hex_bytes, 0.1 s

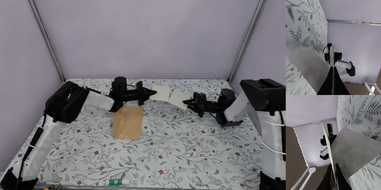R 204 554 587, -97 1 24, -4 98 -17, 10. L 50 532 645, 98 5 20, 3 -100 7, 0. Camera 646, -1 65 76, 100 2 0

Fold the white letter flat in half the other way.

7F180D80080480480CE378027ED7F580A8047DEFFF
